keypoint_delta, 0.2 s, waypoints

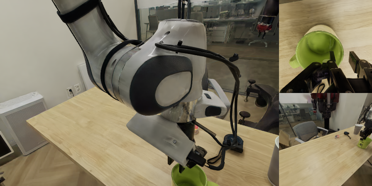R 67 365 278, 0 100 0, -70 0 71, 28. Camera 469, -4 46 89, 100 9 0

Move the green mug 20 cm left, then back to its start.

R500505500499500501499500501
